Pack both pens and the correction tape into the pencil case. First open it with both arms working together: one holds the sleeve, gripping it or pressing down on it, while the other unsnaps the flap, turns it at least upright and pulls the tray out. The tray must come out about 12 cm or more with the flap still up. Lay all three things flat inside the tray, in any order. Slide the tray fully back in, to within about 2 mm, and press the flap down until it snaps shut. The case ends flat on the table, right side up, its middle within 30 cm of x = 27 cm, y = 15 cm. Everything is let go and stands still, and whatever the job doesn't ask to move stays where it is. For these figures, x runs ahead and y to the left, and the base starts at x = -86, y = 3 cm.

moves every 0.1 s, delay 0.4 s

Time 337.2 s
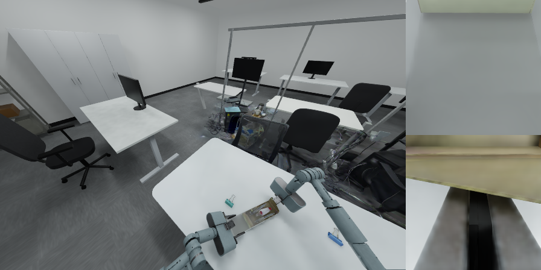C538 R611693321501600501464500593000e641637242 L550694297579554530535500407075e422651216 E500538

R487500495
R487500495
R487500495
R487500495
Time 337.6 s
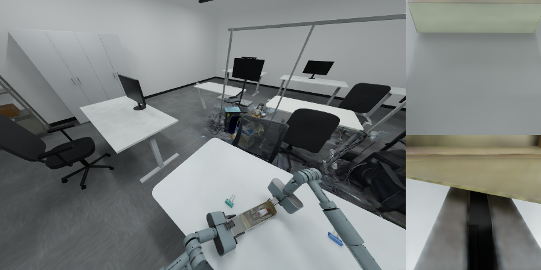C538 R607693319501600501464500593000e639638242 L550694297579554530535500407075e422651216 E500538

R491500496
R491501496
R488500496
R487500495
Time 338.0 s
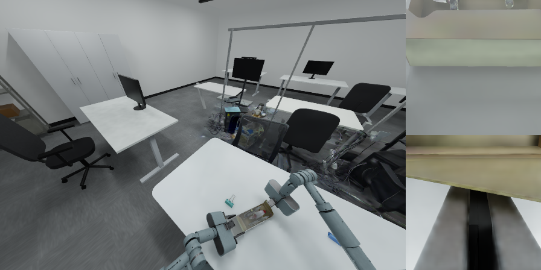C538 R601693317501600501464500593000e637640241 L550694297579554530535500407075e422651216 E500538

R487500495
R487500495
R488500495
R489500496
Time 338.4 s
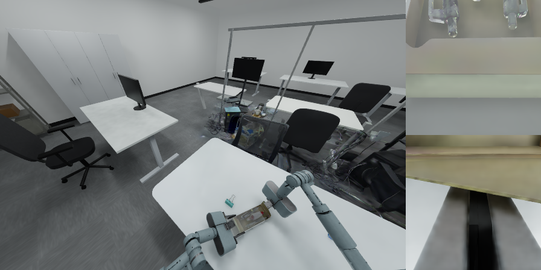C538 R597693315501600501464500593000e634641241 L550694297579554530535500407075e422651216 E500538

R490500497
R493501497
R495500498
R495500498
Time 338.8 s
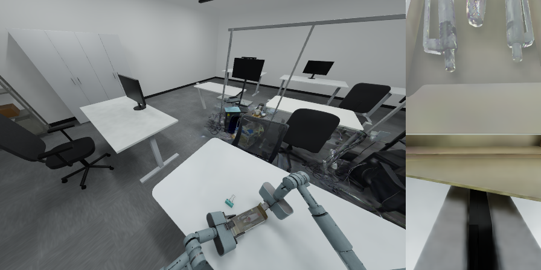C538 R592693313501600501464500593000e632642241 L550694297579554530535500407075e422651216 E500538

R495500498
R501497501
R505493504
R502489505
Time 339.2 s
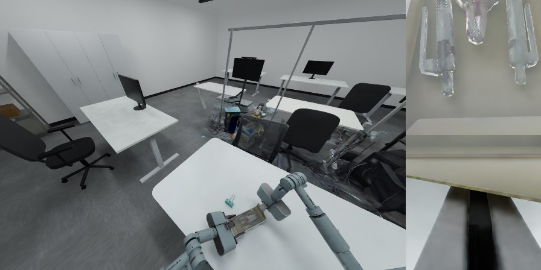C538 R590693312501600501464500593000e630642241 L550694297579554530535500407075e422651216 E500538

R498488504
R496487504
R497491503
R499497502
